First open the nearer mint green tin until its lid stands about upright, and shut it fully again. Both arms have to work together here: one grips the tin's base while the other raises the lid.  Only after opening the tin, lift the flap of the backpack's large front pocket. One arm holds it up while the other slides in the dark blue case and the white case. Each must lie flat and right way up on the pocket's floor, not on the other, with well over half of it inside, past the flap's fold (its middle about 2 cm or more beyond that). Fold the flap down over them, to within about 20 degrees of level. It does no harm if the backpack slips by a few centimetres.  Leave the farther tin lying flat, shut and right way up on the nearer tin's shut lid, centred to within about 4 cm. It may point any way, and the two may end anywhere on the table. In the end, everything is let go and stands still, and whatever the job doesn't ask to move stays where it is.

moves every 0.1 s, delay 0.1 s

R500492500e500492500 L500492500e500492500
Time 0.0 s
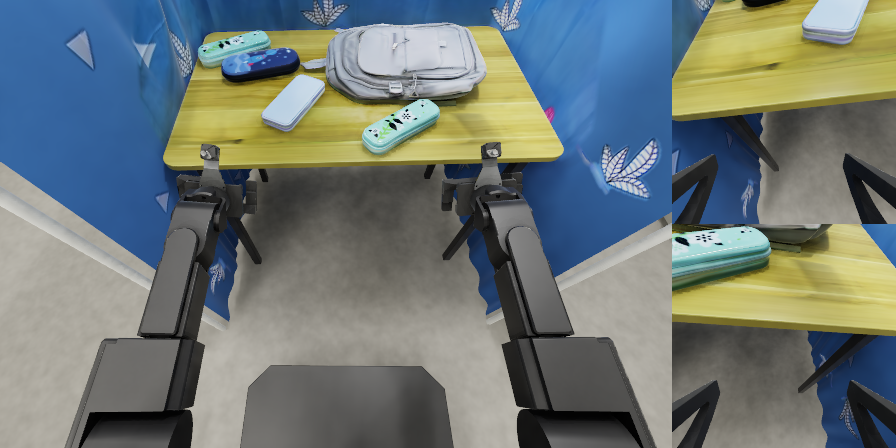C560 R571628352508553585599485500099e578605234 L440628351494553585599513499099e432604233

R501484501e500486500 L502485500e500486500
R501477501e500479500 L502479500e500479500
R500473500e500474500 L502473500e500474500
R500469500e500469500 L502469500e500469500
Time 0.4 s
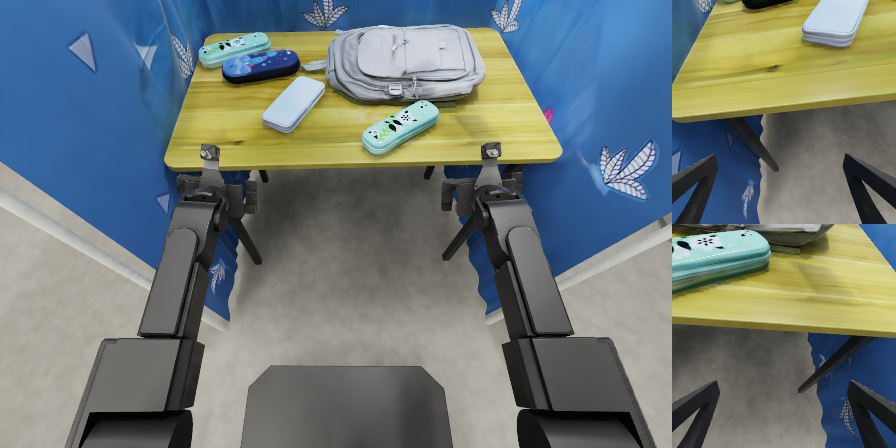C560 R573628353509553585599485499099e579605235 L442628353495553585599513498099e433605235

R501465500e500466500 L502465500e500466500
R500461501e499462500 L502462500e501462500
R500464502e499465500 L502465501e502465500
R501470502e499468500 L503472501e502468499
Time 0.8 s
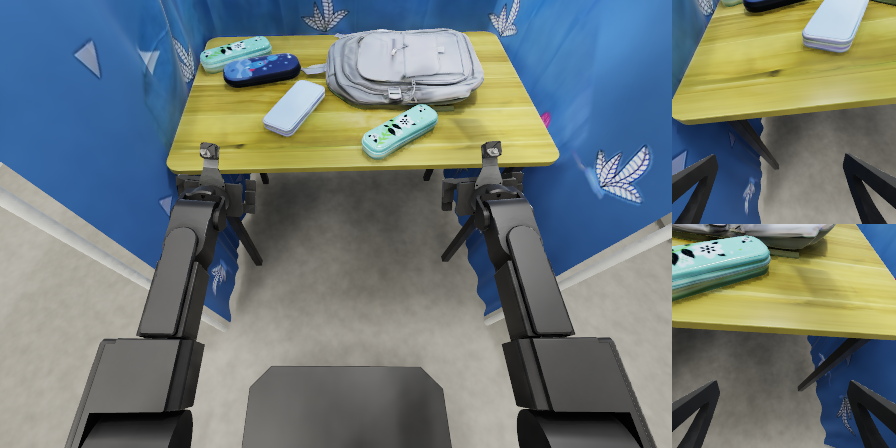C560 R574625352508553584599485500099e581603234 L443625351494554584599512499099e435603234

R501477500e499471499 L502478500e502471499
R501479500e499474499 L502481500e502474500
R501482500e500477500 L501483499e501477500
R501485500e500480500 L501484499e500480500
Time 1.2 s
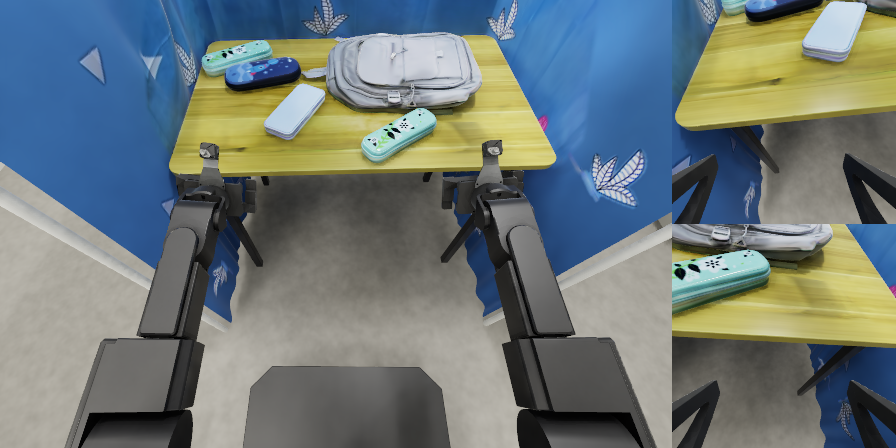C560 R573629353508552585599485500099e580607235 L442630353494553585599512499099e434607235

R501486499e500483500 L501484500e500483500
R501489499e500486500 L501487500e501486500
R501491500e500489500 L501490500e501489499
R501494500 L501493500
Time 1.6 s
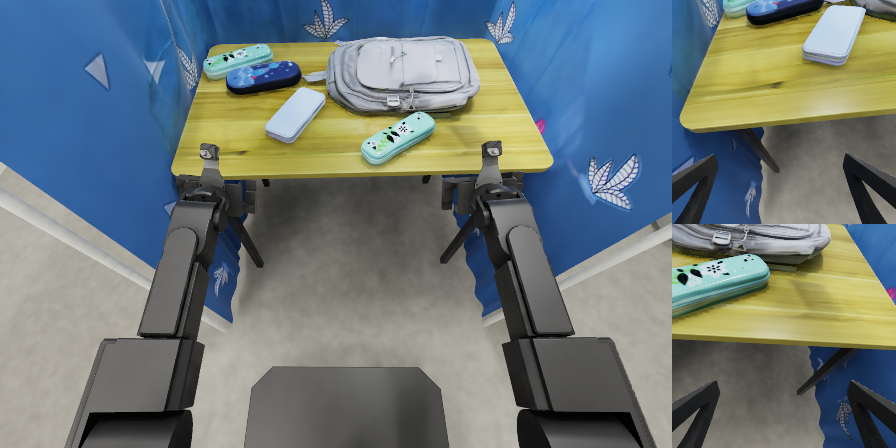C559 R570628353507552585599485501099e578607235 L439629352494554584599512499099e432606234

R501496501 L501495500
R501498500 L501497500
L502497500
L502497501
R501498501 L502497501
L501497500
L501498500
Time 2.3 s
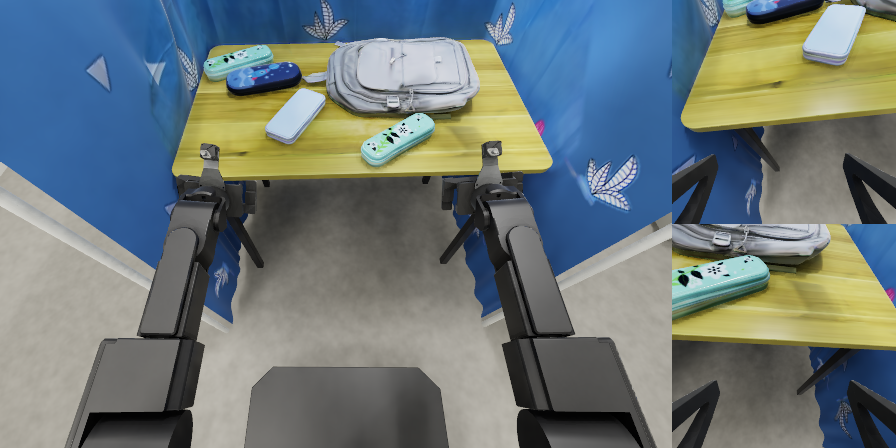C559 R570629353507552585599485501099e578607235 L439630352494554584599512499099e432607234

hold
hold
hold
R492500497502494495460 L505501493500503499500
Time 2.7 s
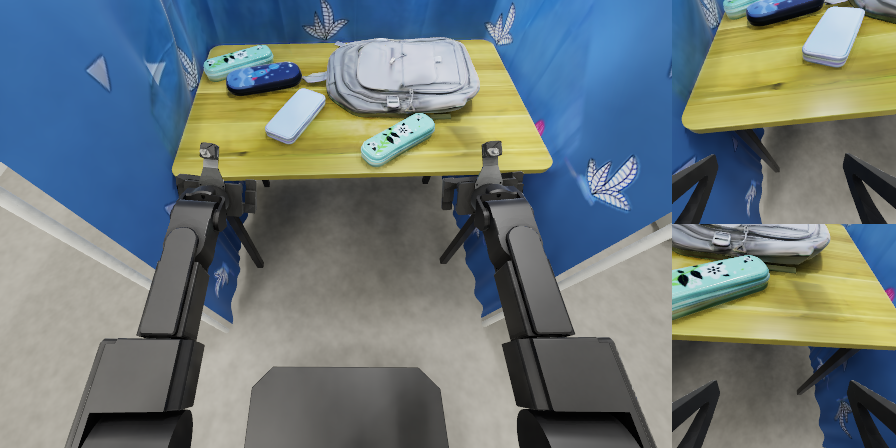C559 R570629353507552585599485500099e579607235 L439629352494553584599512499099e432607233

R483500494503488490460 L511503485500507498500
R477502492503484488460 L513505479500509498500
R476503490504484489460 L511506477499508499500
R477502491504485489473 L510503479499508499500
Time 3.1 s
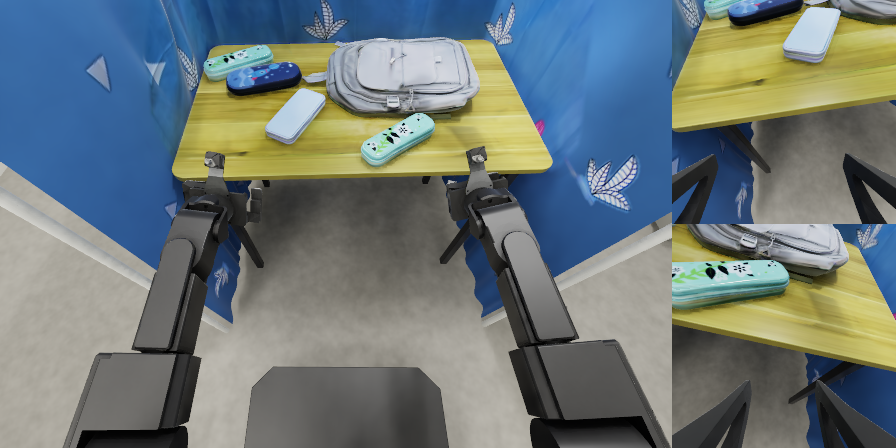C559 R562629351498547588593469519028e583605234 L445631345506553584599508488099e430606228

R477501491504485489489 L514501480500509499500
R477500491504484489500 L514503480500509499500
R478501491503484489500 L513504479500509499500
R480501492504484489500 L512504479500509499500
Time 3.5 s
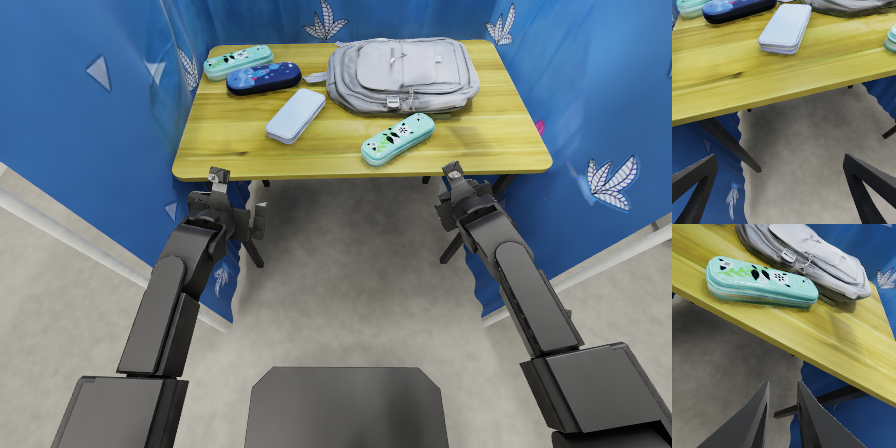C559 R555630349488544589583455534021e588603234 L450632339516552584597507478099e427606222

R479500492504484489500 L512504479499509499500
R479500492504485488500 L512504480499509499500
R479498494505484489500 L513503480500509498500
R478498494504484490500 L513504479500509498500
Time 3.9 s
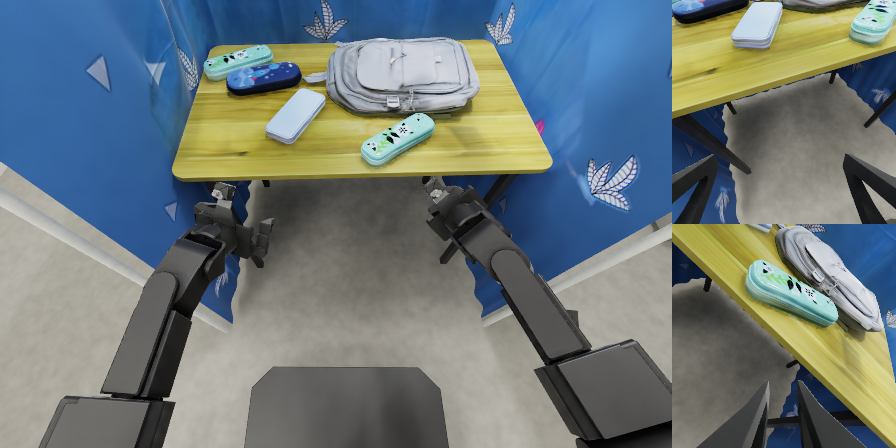C559 R548632345475542587566441547021e594601235 L455633332527551581594504466099e423604217

R480496496504484488500 L513505478499509499500
R479493498506484489500 L513505478499509499500
R479493498506484490500 L514503479500509498500
R479496496504484489500 L513504479499509499500
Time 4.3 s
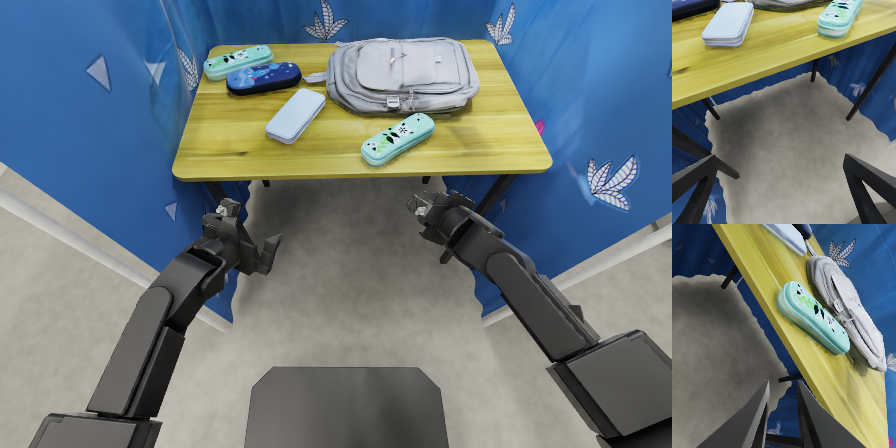C559 R541632343464542583544429555021e599598239 L460634324538550578589502455099e420602213

R480496496505484489500 L513505478499509499500
R479494496506484489500 L513504478500509498500
R479496496505485489500 L513505478499509498500
R478496495504484490500 L508504485499505499500
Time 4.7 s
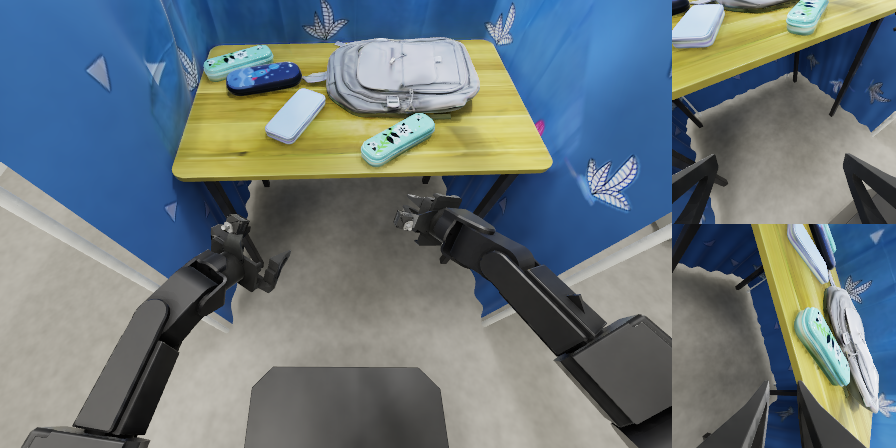C559 R534633341454545577519421558021e602595245 L466636317548549572583500445099e417601210

R478495496505484490500 L503501494
R479495496505484489500 L501500497
R478496495505484489500 L501500498
R477495495505484489500 L501501498
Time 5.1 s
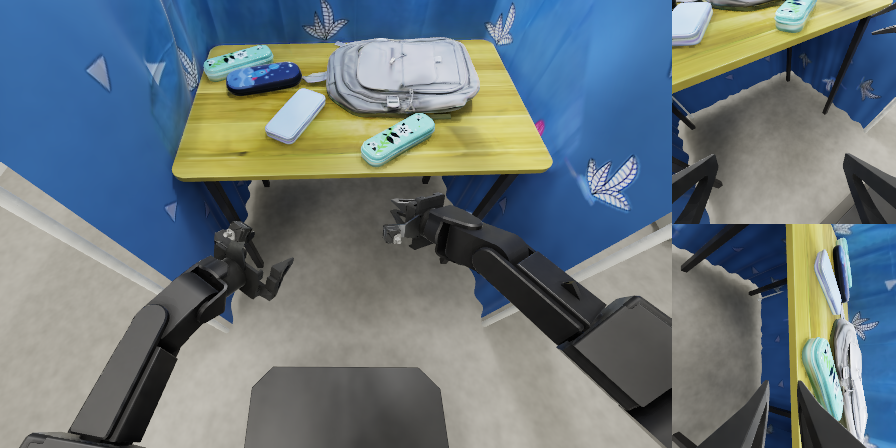C559 R526633339446549569494416555021e604591252 L466636315549549572583499444099e417600209

R477496494505484489500 L501501498
R478495495505485490500 L500501498
R480496495503487492500 L500501498
R484496496503490494500
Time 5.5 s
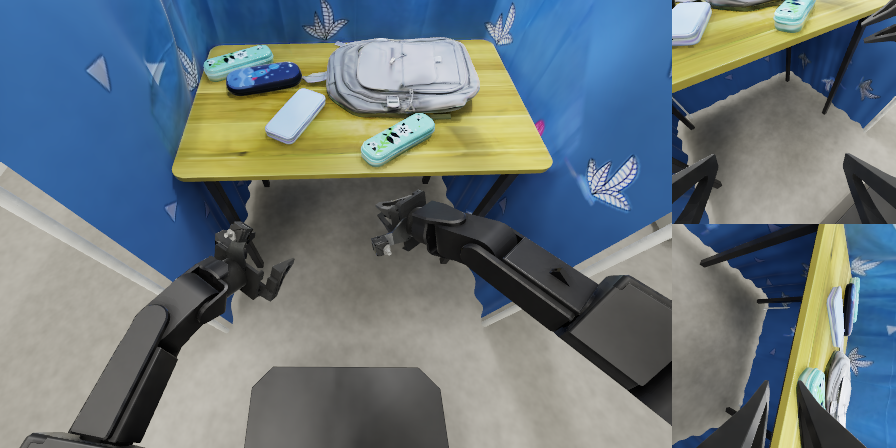C559 R519634336441554560472417547021e604588258 L467636315550549572582499443099e417600209

R486495497503492495500
R487496497502493496500
R487495498502493497500
R487495498502494497500
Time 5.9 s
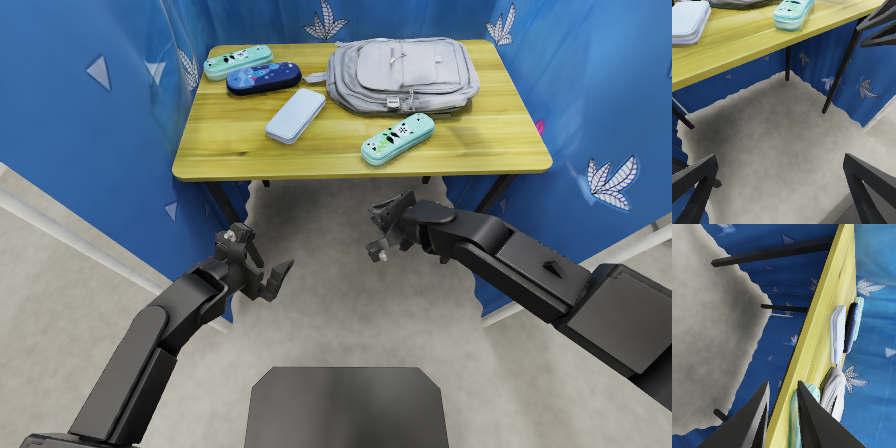C559 R516634335439556556462418542021e603587262 L467636315550549571582499443099e416600209

R488496498502494497500
R487495497502494497500
R490495499502496498500
R492494500
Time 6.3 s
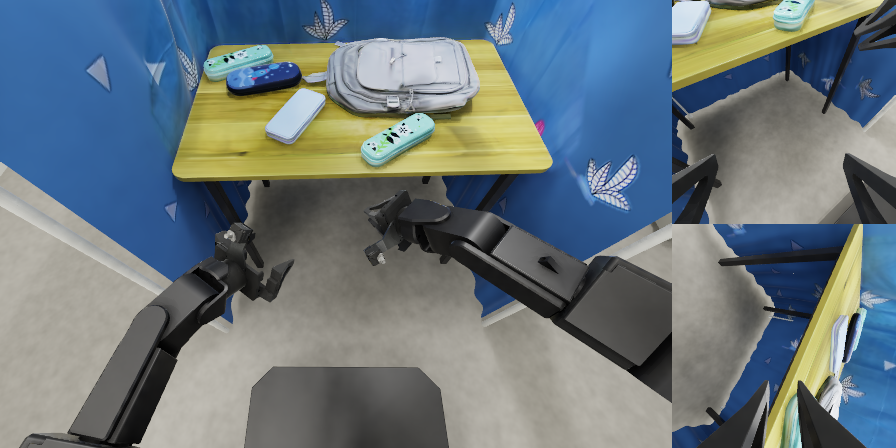C559 R514635335440559554456419539021e603586265 L467636315550549571582499443099e416600209

R493495500
R494495499
R494495499
R494495500
R495496500
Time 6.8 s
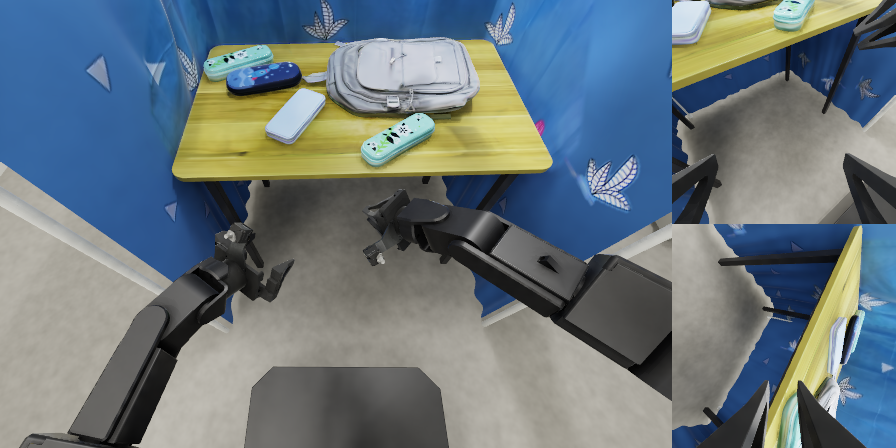C559 R514634334439559553455419538021e603585265 L467636315550549571582499443099e416600209

R496497500
R498498500
hold
B505499497
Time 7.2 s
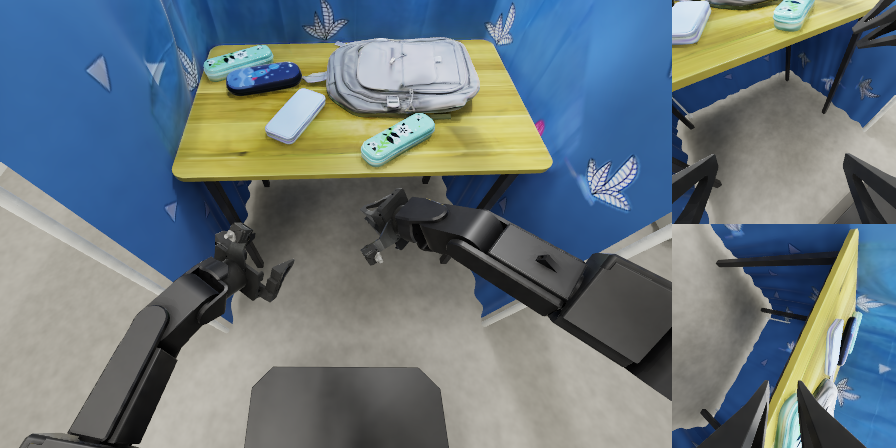C559 R513633335438558553456419538021e603586266 L467636315550549571582499443099e416600210

B510499494
B515498492
B519497491
L500498501 B521497490
L500498501 B521496490
L500498501 B521496490
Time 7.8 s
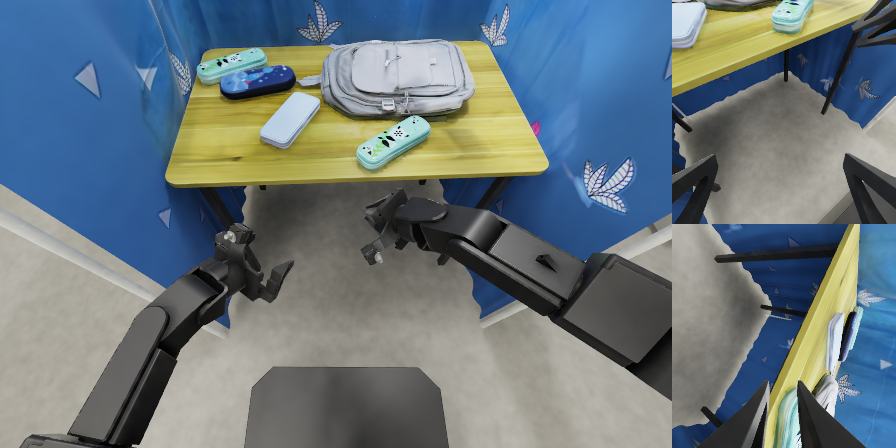C560 R512634337439558554456419538021e600587266 L466637318551549570581499442099e414601213

L500498501 B520496490
L500498501 B520497490
B520497490
B520497491
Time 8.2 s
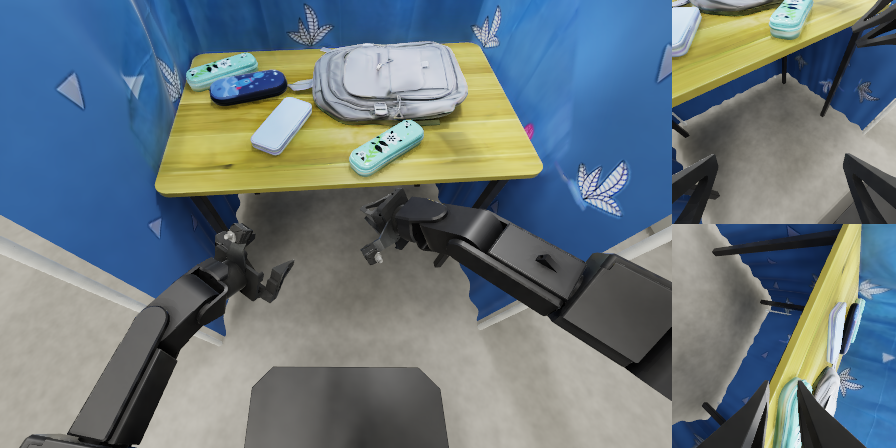C560 R515633336439558554456419538021e603585266 L469635317551549571582499442099e417599212

B521497491
B521496491
B521496490
B521496490
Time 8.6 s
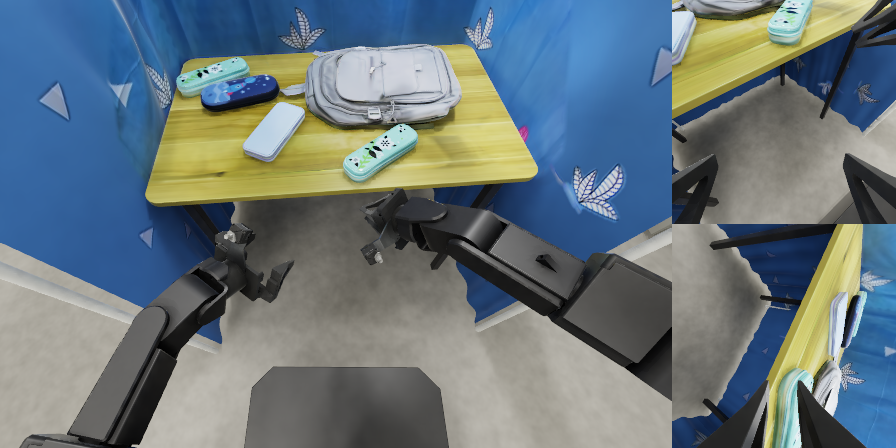C560 R513632335439558554456419538021e602584265 L467635316550549571582499442099e416599211

B521496490
B521497490
B520497490
B520497490
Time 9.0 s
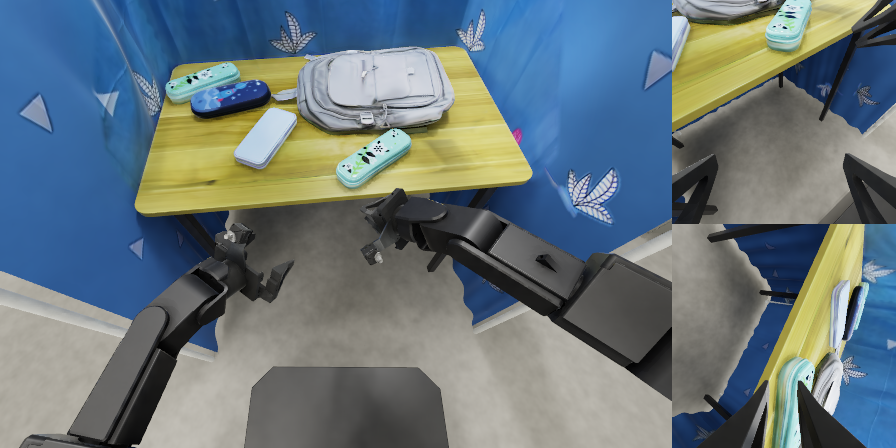C559 R516632336439558555457419538021e604584266 L470635318551549570581499442099e417598213

B520497490
B520497490
B521496490
B521496490
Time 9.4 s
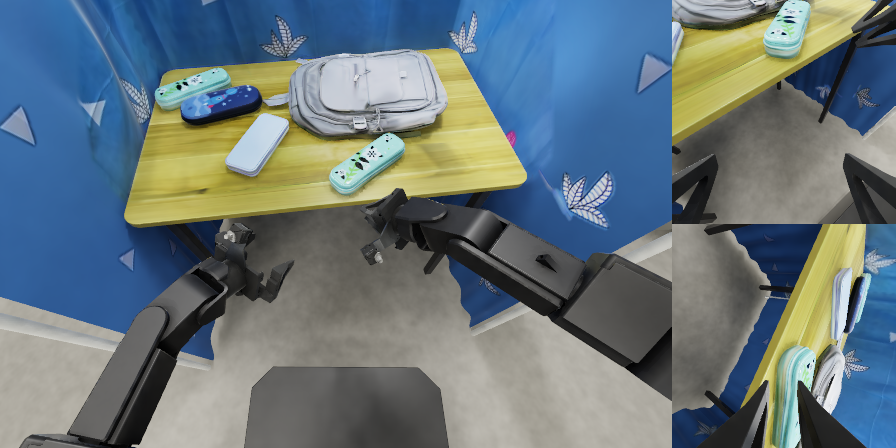C560 R515633336439558554456419538021e604585266 L469636317551549571582499442099e417600212

B521496490
B521497491
B521497491
B521497490
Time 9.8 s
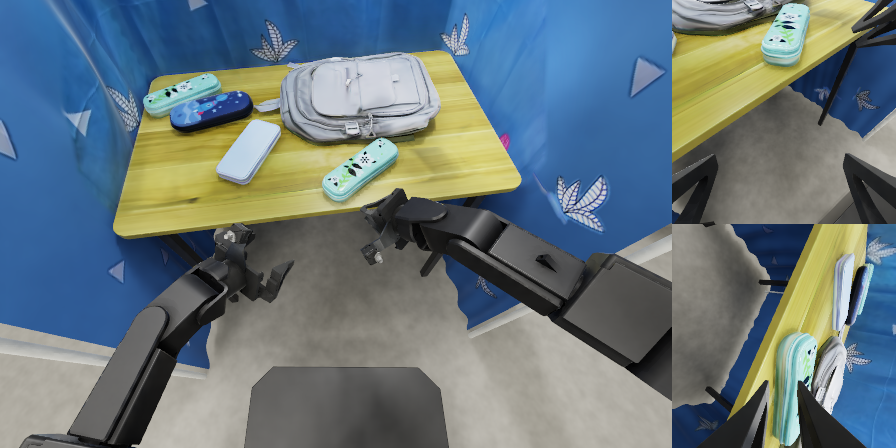C560 R515637339439558554456419538021e604589268 L469640319551549571581499442099e417603215

B520497490
B520496490
B520496490
B520496490
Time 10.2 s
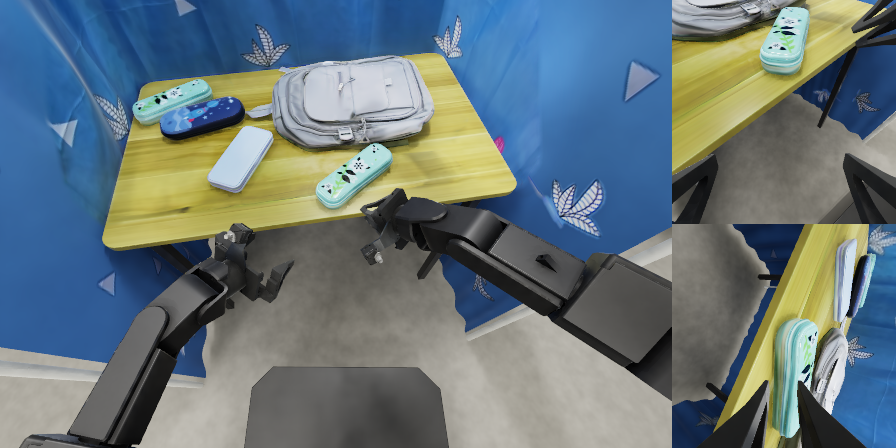C560 R515634335439558554456419538021e604586265 L469637315550549571582499442099e418601210

B521497490
B521497490
B521497491
B521497491
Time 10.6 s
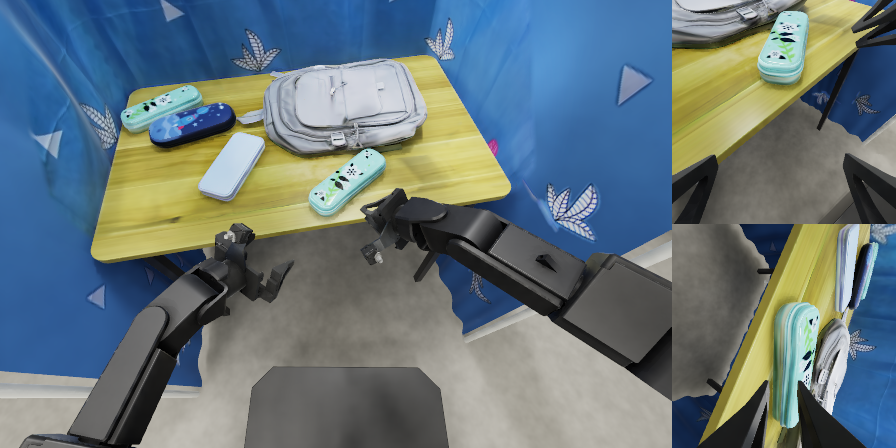C560 R515632335439558554456419538021e604584265 L469635316551549570581499442099e417599211

B521497490
B521497490
B521497490
B521496490
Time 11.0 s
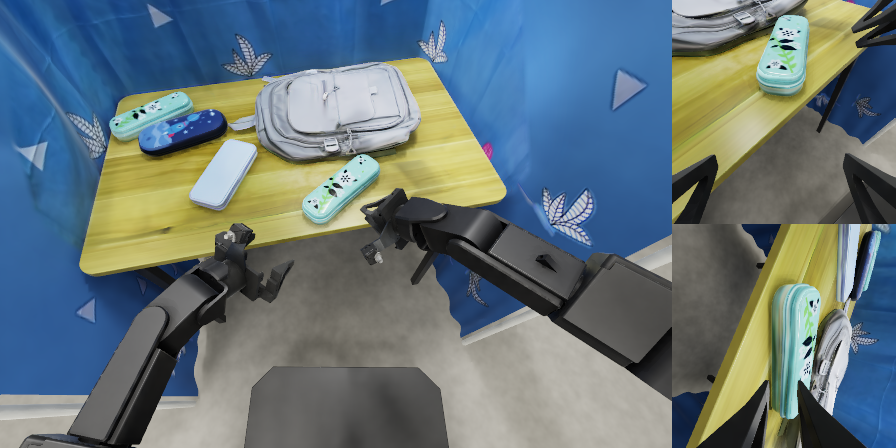C561 R513634332439558554456419538021e602586262 L467637313551549571582499442099e415601208

B520496490
B520496490
B520497491
B521497491
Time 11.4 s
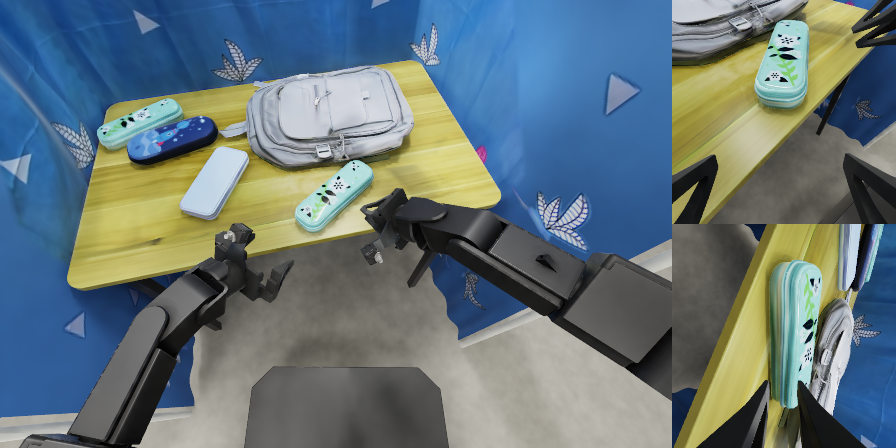C560 R511631338439558554456419538021e601584269 L465634319550549571582499443099e414598213

B521497490
B521497490
B521497490
B521497490
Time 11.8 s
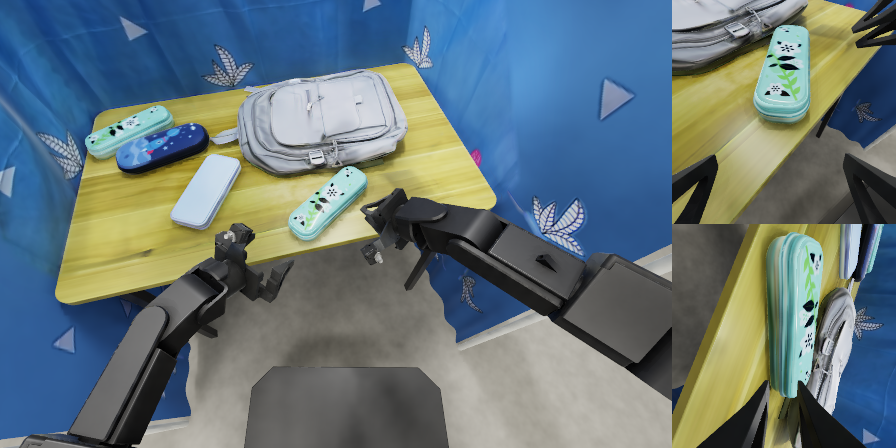C560 R512634336439558554456419538021e601586266 L466637317550549571582499442099e415601212

B521497490
B521497490
B520497491
B515497493
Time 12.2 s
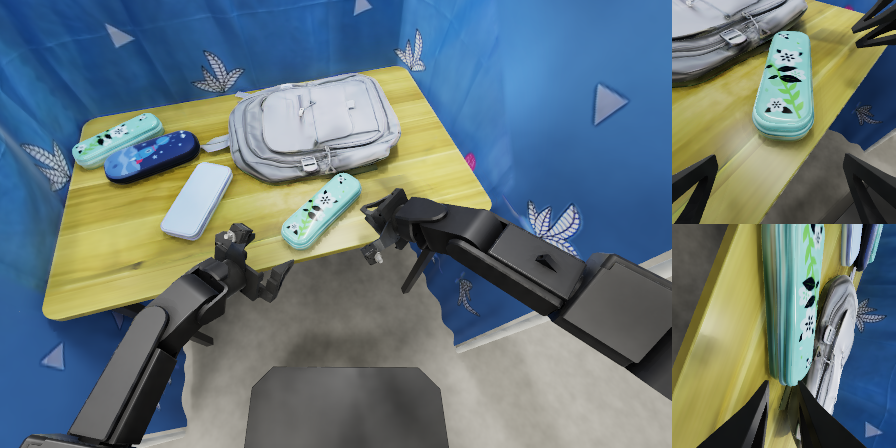C560 R516632335439558554456419538021e605584265 L470635316550549571582499443099e419599210

B510498496
B506499498
hold
hold
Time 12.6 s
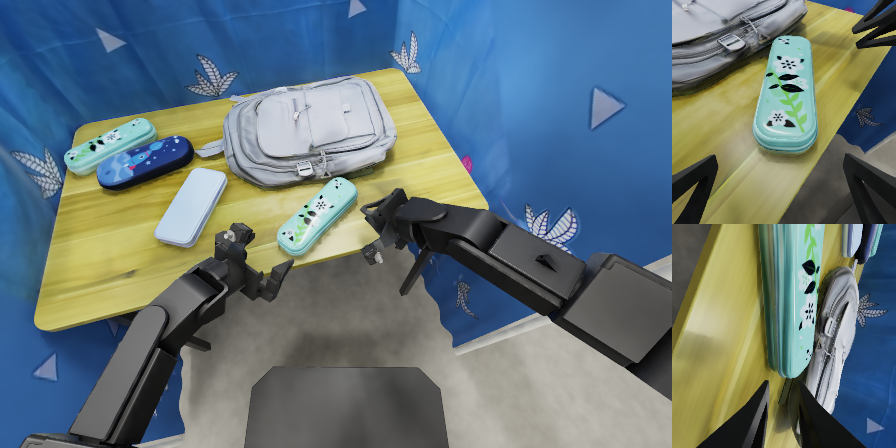C560 R514634331440558555457419538021e603586261 L468637313551549570581499441099e416601208

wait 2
R498503500 L502508500501500500500
R496506501 L503514500502500499500
R494507501 L504520498500500499500
R495509500498499500500 L505519498500500499500
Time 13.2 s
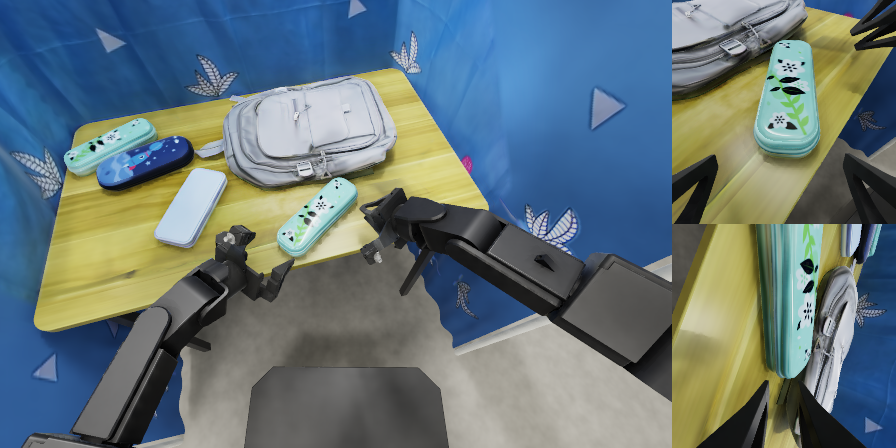C560 R513634332439557555457418538021e602586261 L468639313552546572581500441099e416601208

R497508499 L504513500
R498507501 L505510501
R496506501 L506508503
R494507501 L507509503500500499500
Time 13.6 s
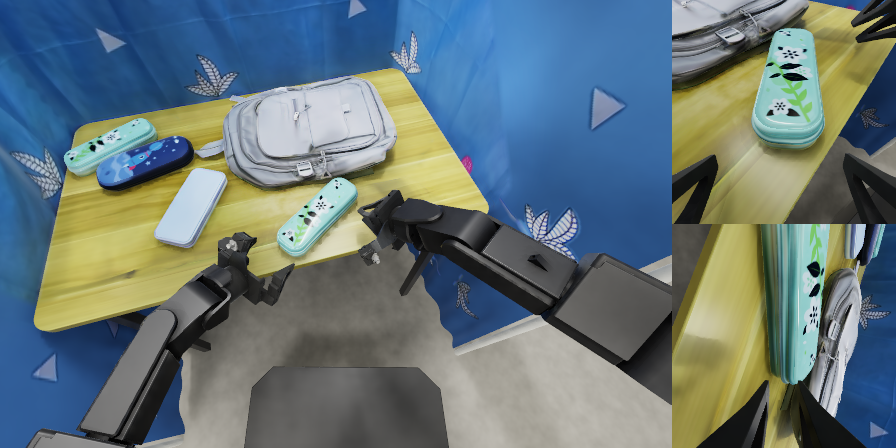C560 R513636332439558554457418539021e601587261 L468642313552546572581501441099e416601209

R494508501 L508510503
R496508501 L508510502500500498500
R497506501 L507507501
R498503500 L506505500
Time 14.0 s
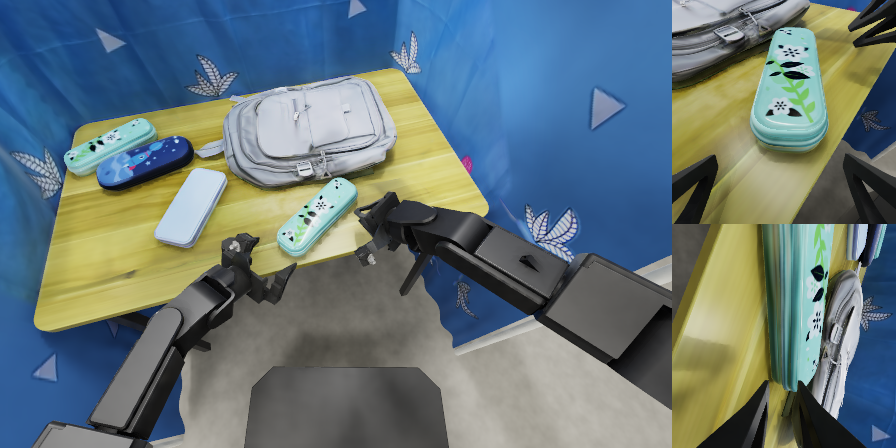C560 R511638332439558554457419539021e599588262 L469645314552544573581500442099e417601210

R498502500 L505503499
R498501500 L506502500
R498501500 L506502500
R499501500 L506502500
L505501499
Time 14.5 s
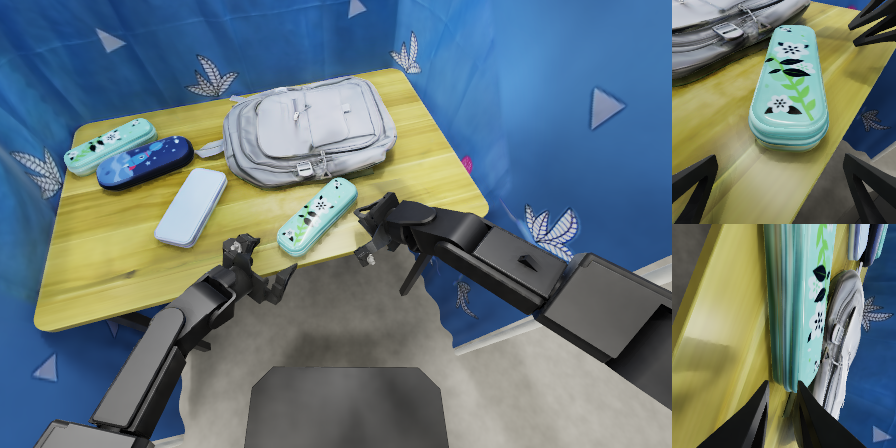C560 R511639332439558554457419539021e599588262 L470645314553544573581500441099e417602210

L502500500
hold
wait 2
R498502502 L506506506502500499500
R496504503 L510511511503499499500
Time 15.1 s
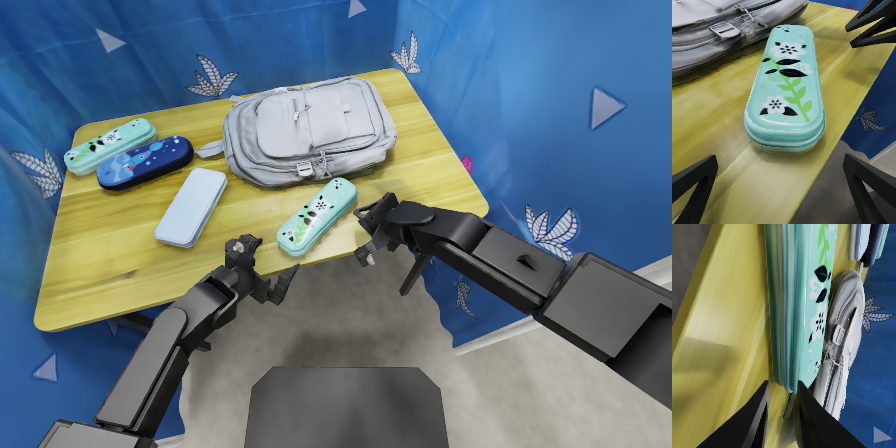C560 R511639333439558554456419539021e598588262 L471646315553543573581501441099e418602211

R497503503 L509511508
R497503503 L508507507
R499503504 L505504508500500499500
R498503504 L506502511
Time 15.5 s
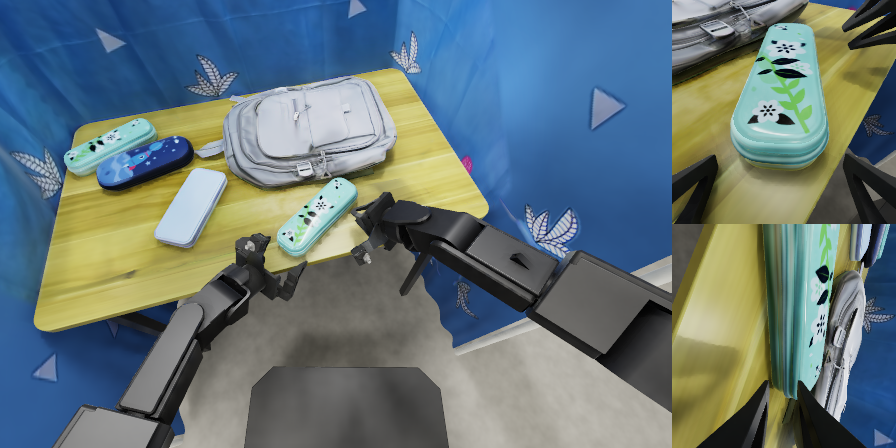C560 R510640334439558554457419539021e597588263 L474649319553541574581500442099e421604215

R499502502 L505501506
R499501502 L504502503
R499502502 L503502504
R498502502 L504501507
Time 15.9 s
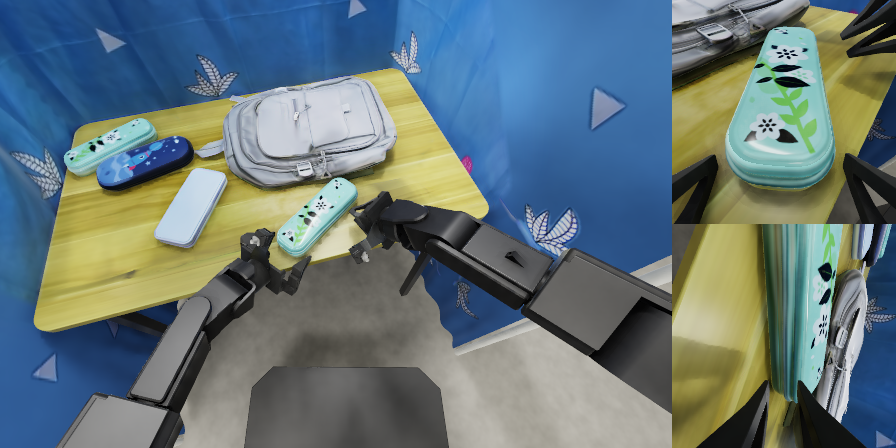C560 R509641335439558554456419539021e596589264 L476649321553540574581500442099e423605218

R498502502 L505502507
R499502502 L505502505
L502502503
hold
